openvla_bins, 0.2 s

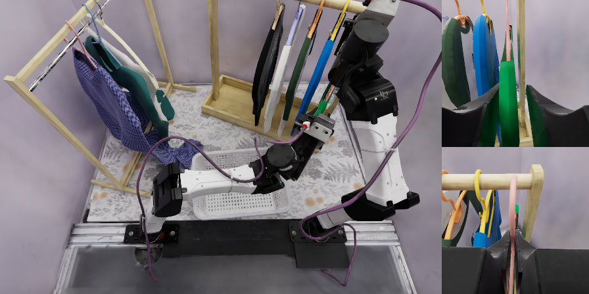R 339 -274 594, 48 -79 39, 87 40 -28, 4. L 267 -89 648, 52 -85 8, 84 48 -26, 32. Camera 943, -2 -52 -86

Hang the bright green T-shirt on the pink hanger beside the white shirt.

128 128 128 128 128 128 0 128 128 128 129 128 128 89
